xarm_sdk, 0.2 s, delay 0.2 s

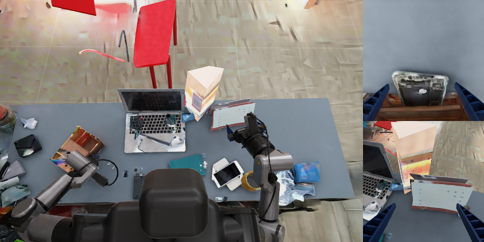R 441 -312 274, 79 23 -56, 28 -96 1, 101. L 310 412 19, 14 20 -97, -82 57 0, 101. Camera 0 -45 1351, 39 -1 -92, -3 -100 0
right.set_servo_cartesian([440.5, -312.2, 274.3, 179.2, -55.7, 17.0])
right.set_gripper_position(850)
left.set_servo_cartesian([310.4, 412.4, 18.8, 179.8, 13.9, -124.9])
left.set_gripper_position(850)

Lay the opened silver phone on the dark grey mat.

left.set_servo_cartesian([311.0, 412.1, 14.6, 179.8, 13.9, -125.3])
left.set_gripper_position(499)
